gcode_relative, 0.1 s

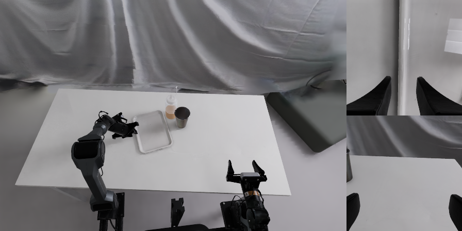R 179 -284 198, 98 5 -21, 5 -100 1, 99. L 377 253 50, 24 -42 -88, 30 -83 47, 28. Camera -126 15 1033, 54 2 -84, 5 -100 1

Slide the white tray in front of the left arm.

T2 G91 G1 X-0.2 Y0.1 Z0.3 A0.0 B-0.1 C0.0 S27.5
